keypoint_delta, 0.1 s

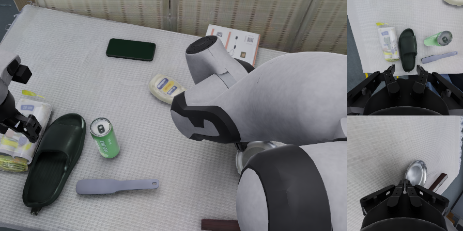R 176 812 363, 37 89 -28, 68 -46 -57, 4. L -338 660 323, -1 100 0, 96 0 -29, 65. Camera 867, 0 87 48, 100 0 0

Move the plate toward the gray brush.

R440496518508492483501494488 L500500500504500499496500501
